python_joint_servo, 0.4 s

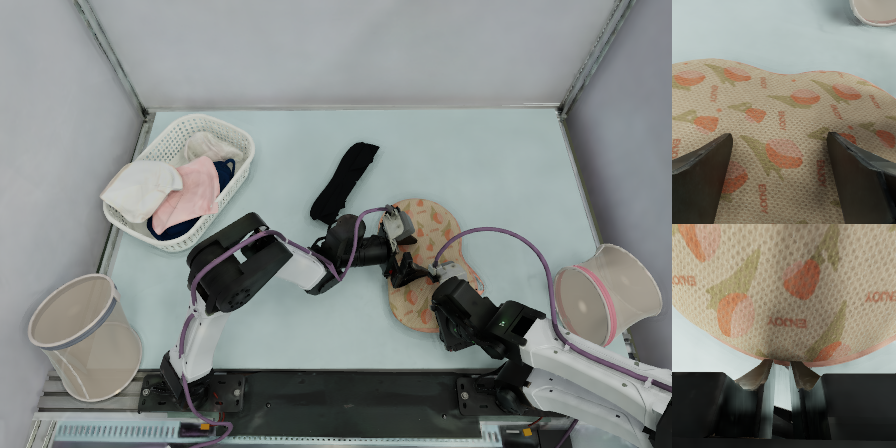R joints 48 47 20 -37 10 27, 121 -193 26, 43 21 -88, 35 -94 -5, 11. L joints -51 122 54 56 27 -1, 278 -143 69, 22 -96 -18, -97 -24 10, 78. Camera -174 1 963, 51 3 -86, 2 -100 -2
right.servo_j([0.844, 0.822, 0.342, -0.640, 0.181, 0.463])
right.gripper.move(0.011)
left.servo_j([-0.884, 2.128, 0.949, 0.975, 0.470, -0.018])
left.gripper.move(0.078)

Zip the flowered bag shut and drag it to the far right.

right.servo_j([0.946, 0.868, 0.369, -0.686, 0.323, 0.683])
right.gripper.move(0.007)
left.servo_j([-0.880, 2.146, 0.936, 0.909, 0.461, -0.004])
